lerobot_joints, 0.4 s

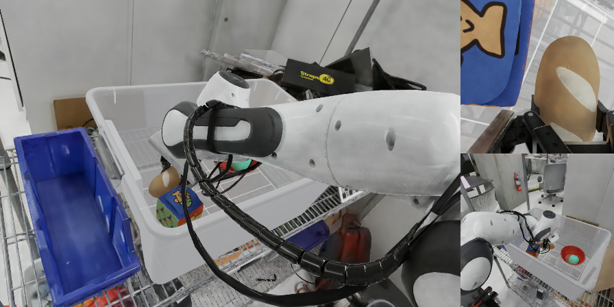R joints 12 74 -12 -55 30 136 53, 807 102 29, 17 19 -97, 87 43 23, 56. Camera 362 362 583, 56 -55 -62, -51 -82 26
{"j1.pos": 12.0, "j2.pos": 73.7, "j3.pos": -12.1, "j4.pos": -55.1, "j5.pos": 29.7, "j6.pos": 136.4, "j7.pos": 52.9, "grip.pos": 62}

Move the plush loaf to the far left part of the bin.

{"j1.pos": 11.5, "j2.pos": 73.9, "j3.pos": -11.7, "j4.pos": -54.8, "j5.pos": 29.8, "j6.pos": 136.3, "j7.pos": 52.8, "grip.pos": 18}
